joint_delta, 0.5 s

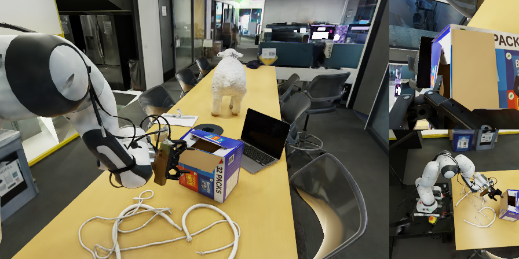R joints 23 26 -14 -119 -106 131 45, 693 -35 208, 67 -66 -34, -38 9 -92, 88. Camera -7 -272 706, 85 27 -44, 30 -95 -1

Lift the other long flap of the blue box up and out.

R517543498498428433625499
